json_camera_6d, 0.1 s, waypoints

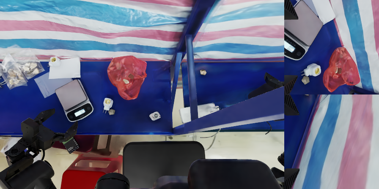R 596 -119 843, -32 -60 73, 92 -37 11, 108. L -321 87 803, 33 -50 80, 89 44 -10, 108. Camera 951, 0 -23 -97
{"right": {"position": [0.596, -0.119, 0.843], "rotation": [-0.205, -0.714, -0.670, 0.924, -0.367, 0.108], "gripper": 0.108}, "left": {"position": [-0.321, 0.087, 0.803], "rotation": [0.306, -0.743, -0.595, 0.891, 0.444, -0.095], "gripper": 0.108}}

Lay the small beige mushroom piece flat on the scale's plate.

{"right": {"position": [0.596, -0.119, 0.843], "rotation": [-0.205, -0.714, -0.670, 0.924, -0.367, 0.108], "gripper": 0.108}, "left": {"position": [-0.381, 0.098, 0.818], "rotation": [0.425, -0.803, -0.418, 0.852, 0.510, -0.114], "gripper": 0.097}}
